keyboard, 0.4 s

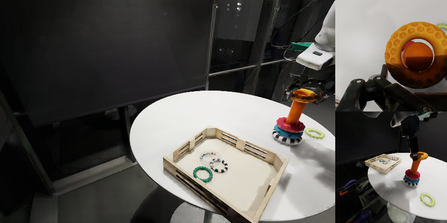R 479 257 537, 14 94 31, 92 -1 -39, 83. Camera 444, -2 47 88, 100 4 0

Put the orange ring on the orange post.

> a2 f56 s1 x18
